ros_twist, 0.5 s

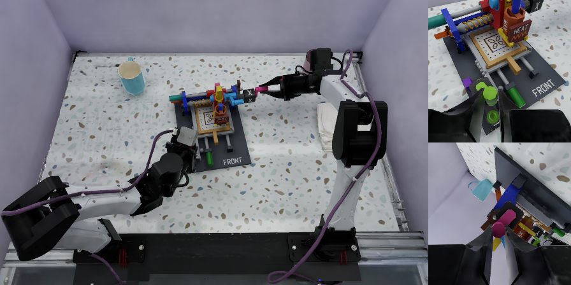R 484 -157 123, 38 71 -59, -76 -12 -64, 17. L 276 73 113, 91 -34 -25, -35 -94 0, 18. Camera -168 10 949, 48 0 -88, -1 -100 0

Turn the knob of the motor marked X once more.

right_twist: {linear: {x: -0.028, y: -0.001, z: -0.015}, angular: {x: 0.01, y: -0.05, z: 0.01}}
right_gripper: {position: 0.000}
left_twist: {linear: {x: 0.000, y: 0.000, z: 0.000}, angular: {x: 0.00, y: 0.00, z: 0.00}}
left_gripper: {position: 0.000}
